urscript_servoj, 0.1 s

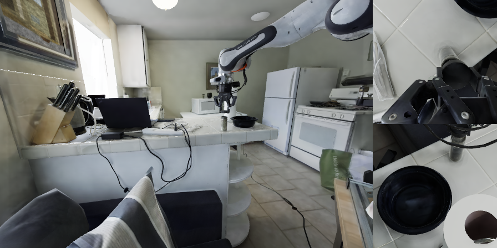R joints -6 20 -6 -91 2 112 -109, 653 -123 123, 0 0 -100, -99 -11 0, 45. Camera 228 683 251, 66 -71 -22, -74 -67 -4
servoj([-0.1009, 0.3486, -0.0975, -1.5863, 0.0266, 1.9486, -1.8938])
rq_move(122)

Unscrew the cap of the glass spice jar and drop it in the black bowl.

servoj([-0.1256, 0.3456, -0.1008, -1.5889, 0.0275, 1.9477, -1.9203])
rq_move(238)
